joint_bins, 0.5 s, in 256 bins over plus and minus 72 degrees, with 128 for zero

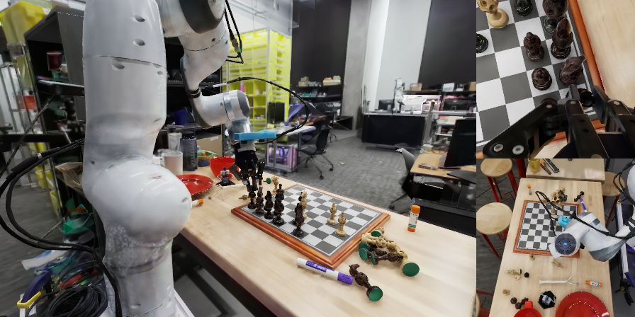R joints 3 4 26 -126 -22 108 -33, 421 145 98, -14 -47 -87, -96 28 1, 16. Camera -103 -384 399, 64 73 -26, 75 -66 0

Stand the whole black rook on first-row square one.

128 128 128 128 128 128 128 0
